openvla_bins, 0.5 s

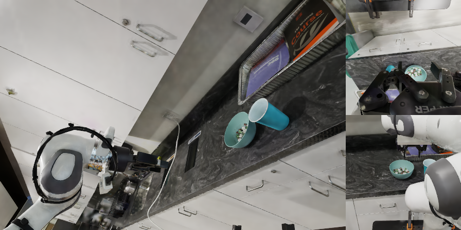R -34 168 665, 93 26 27, -36 41 84, 66. Camera 541, -88 -42 -21

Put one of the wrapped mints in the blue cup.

164 107 165 118 126 132 145
